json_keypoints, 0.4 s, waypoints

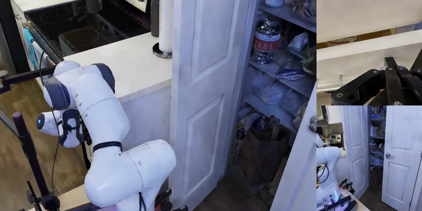R 631 -133 -245, 10 -70 -71, -97 9 -22, 0. Camera -499 248 877, 65 -43 -63, -55 -83 0
{"arm": {"points": [618.8, -49.1, -159.7, 640.6, -133.5, -242.8, 620.9, -131.8, -247.3]}}

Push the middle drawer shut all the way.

{"arm": {"points": [618.5, -80.4, -158.8, 639.8, -167.3, -239.3, 620.2, -166.2, -243.3]}}
